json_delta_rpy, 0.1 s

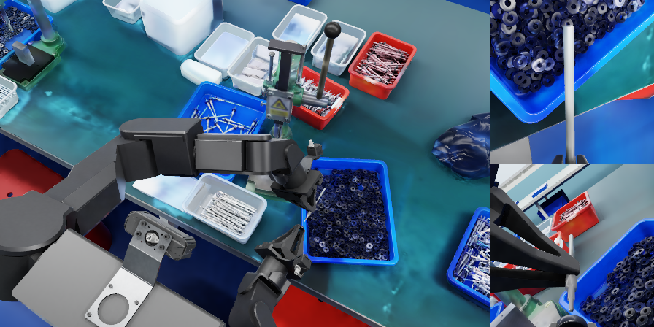R 373 -106 164, 100 -4 1, -3 -82 -57, 13. L 437 -104 173, -2 -53 -84, -3 -84 54, 6. Camera -81 -236 1137, 47 27 -84, 50 -86 0

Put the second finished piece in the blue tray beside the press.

{"right": {"position": {"x": 2.8, "y": -0.4, "z": 0.0}, "grip": 0.00}, "left": {"grip": 0.00}}
